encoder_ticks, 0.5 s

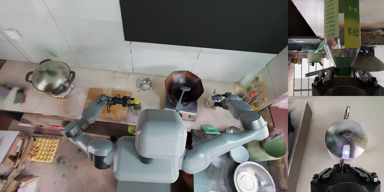R joints 67 29 -150 74 115 -27 -14, 502 -594 113, 33 0 -94, 1 -100 0, 11. L joints 23 -41 30 -69 127 21 -68, 471 95 172, 4 -98 -17, 100 4 0, 42. Camera -96 8 1368, 47 2 -88, 5 -100 0
2812,2378,347,2884,3354,1746,1887,11,2306,1583,2390,1265,3495,2292,1271,42

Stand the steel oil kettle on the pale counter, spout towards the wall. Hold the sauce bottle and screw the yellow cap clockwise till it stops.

2781,2379,362,2876,3359,1766,1889,0,2305,1584,2390,1266,3497,2290,1273,0
